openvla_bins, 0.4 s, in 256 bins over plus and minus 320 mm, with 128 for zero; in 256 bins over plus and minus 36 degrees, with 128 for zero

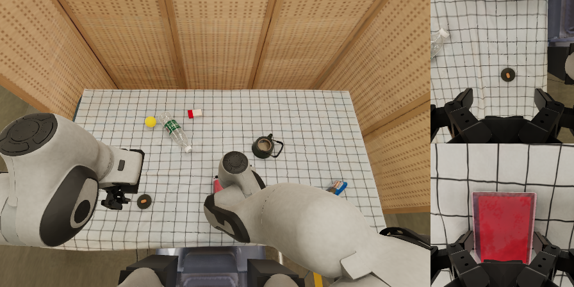R 53 180 836, 0 40 92, 2 92 -40, 79. L -238 111 557, 0 38 92, -5 92 -38, 85. Camera 862, 0 -38 -93

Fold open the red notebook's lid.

128 125 125 75 129 128 207 128 128 128 128 128 128 255
